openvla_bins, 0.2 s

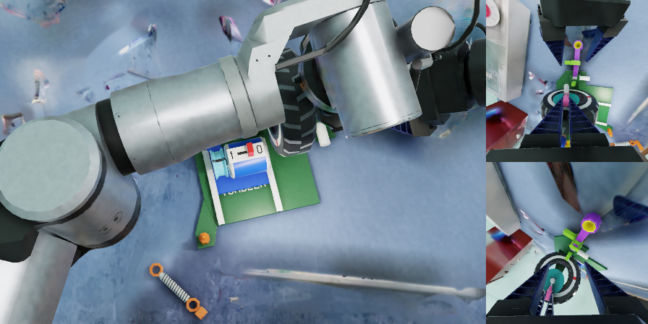R 178 -99 834, -73 3 68, 32 89 31, 72. L 104 -101 756, 7 -5 100, 25 97 4, 13. Camera 858, 3 -27 -96

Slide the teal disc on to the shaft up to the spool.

128 128 128 128 128 128 178 128 128 129 127 127 126 0
